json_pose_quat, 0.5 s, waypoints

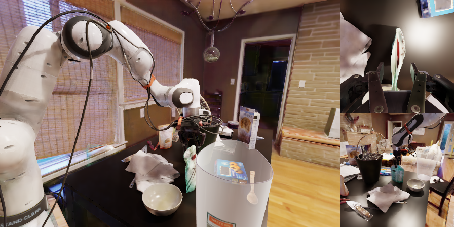R 626 -142 189, 2 -6 -100, 25 -97 7, 50. Camera -6 -596 531, 71 68 -20, 70 -72 2
{"arm": {"position": [0.626, -0.142, 0.189], "rotation": [0.033, 0.991, 0.127, 0.004], "gripper": 0.050}}

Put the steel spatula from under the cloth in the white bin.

{"arm": {"position": [0.624, -0.137, 0.251], "rotation": [0.033, 0.992, 0.122, 0.004]}}
